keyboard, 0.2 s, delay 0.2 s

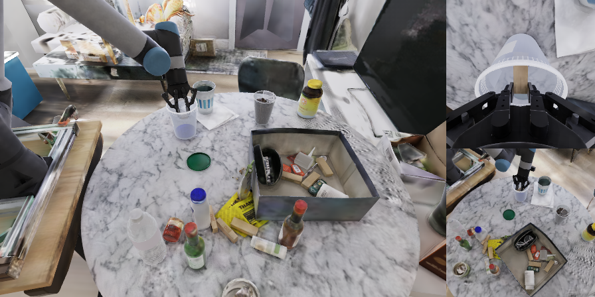R -148 510 731, 15 89 -43, 95 0 32, 23. Camera 623, 0 69 72, 100 0 0

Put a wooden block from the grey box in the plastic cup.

> x8
